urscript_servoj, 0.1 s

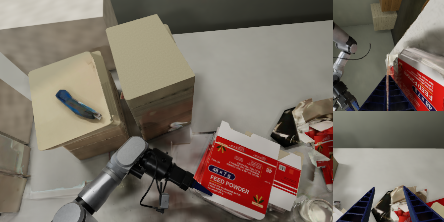R joints -7 -80 -35 -95 -81 63 -89, 491 -528 344, 88 0 -47, 0 -100 0, 59. L joints -71 28 -65 -55 -30 -80 108, 297 -111 148, -60 -77 -22, 19 13 -97, 5. Camera 259 -11 913, 42 0 -91, -11 -99 -6
servoj([-0.1307, -1.3987, -0.6116, -1.6544, -1.4097, 1.1008, -1.5537]) # right
rq_move(110) # right
servoj([-1.2433, 0.4962, -1.1301, -0.9519, -0.5167, -1.4045, 1.8765]) # left
rq_move(243) # left

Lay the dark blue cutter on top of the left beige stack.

rq_move(109) # right
servoj([-1.2711, 0.4776, -1.1563, -0.9148, -0.5529, -1.3710, 1.8635]) # left
rq_move(223) # left
